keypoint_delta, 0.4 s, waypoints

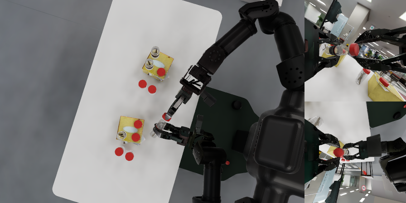R 71 1202 13, -50 54 -68, -29 -84 -45, 42. L 17 1253 -42, -96 8 28, 22 83 51, 38. Camera 1372, 0 100 7, 100 0 0

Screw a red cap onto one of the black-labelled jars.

R498504494498495498501504503 L503498504497487492504512506
